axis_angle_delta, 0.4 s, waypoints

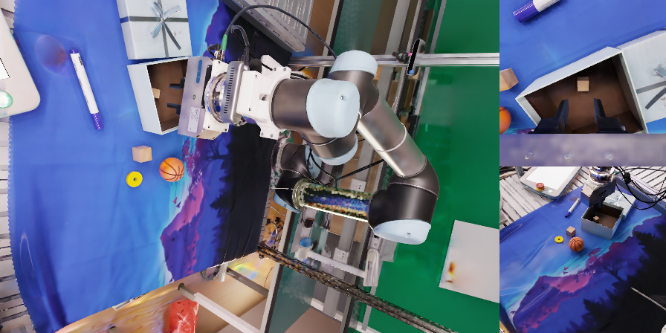R 619 -111 83, 0 0 -100, -1 -100 0, 32. Camera 991 -52 579, -81 11 -58, -59 -17 79

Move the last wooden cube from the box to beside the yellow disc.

position: 0.0 0.0 -6.4; rotation: 0.03 0.68 0.73 0.1; gripper: 3.2
